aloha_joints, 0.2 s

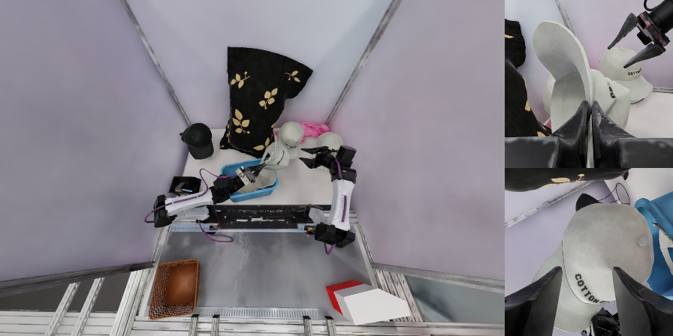R joints -18 55 65 -46 -47 80, 263 -232 337, 75 54 -40, -49 3 -87, 49. L joints -68 57 41 36 -8 23, 172 -17 383, 48 -81 33, -75 -57 -32, 3. Camera -166 17 955, 49 3 -87, 1 -100 -3
[-1.192, 1.001, 0.723, 0.620, -0.138, 0.404, 0.04, -0.320, 0.966, 1.142, -0.797, -0.827, 1.404, 0.60]

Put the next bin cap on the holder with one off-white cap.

[-1.063, 1.063, 0.595, 1.072, 0.030, 0.345, 0.00, -0.346, 0.876, 0.962, -0.636, -0.988, 1.658, 0.60]
